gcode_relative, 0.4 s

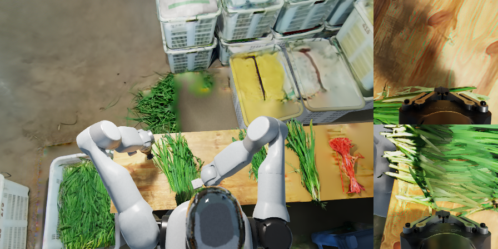R 227 -34 9, -1 0 -100, 95 32 -1, 0. L 397 302 11, -2 1 -100, 87 49 -1, 0. Camera 22 51 1371, 40 3 -92, 2 -100 -2

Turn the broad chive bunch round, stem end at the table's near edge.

T1 G91 G1 X-0.2 Y1.5 Z0.3 A0.1 B0.1 C0.0 S0.0
T2 G91 G1 X0.8 Y-0.1 Z-0.1 A0.3 B-0.3 C0.1 S0.0
